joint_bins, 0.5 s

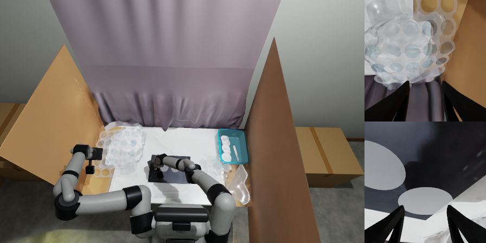R joints -47 -26 -94 -32 -76 -27 -33, 434 183 30, 32 13 -94, -41 91 -1, 53. L joints -16 116 -17 -111 -83 -46 6, 376 497 308, 34 8 -94, -2 100 8, 40. Camera -103 13 1387, 56 -2 -83, 0 -100 2

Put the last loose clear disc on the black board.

139 119 130 147 115 127 135 120 128 128 128 128 128 128 128 114
